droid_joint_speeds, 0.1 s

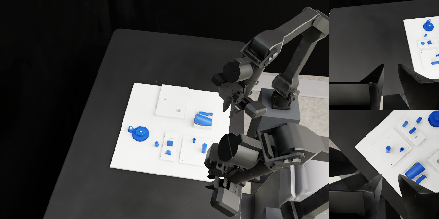R joints 44 77 71 -62 0 1, 214 -41 176, 28 26 -93, 69 -73 0, 25. L joints 11 69 89 -77 10 16, 265 270 294, 56 -7 -83, -14 -99 -1, 22. Camera 321 694 1096, 8 -61 -79, -99 -13 0

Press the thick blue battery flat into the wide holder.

[0.00, 0.00, 0.00, 0.00, 0.00, 0.00, 0.68, 0.00, 0.00, 0.00, 0.00, 0.00, 0.00, 0.75]
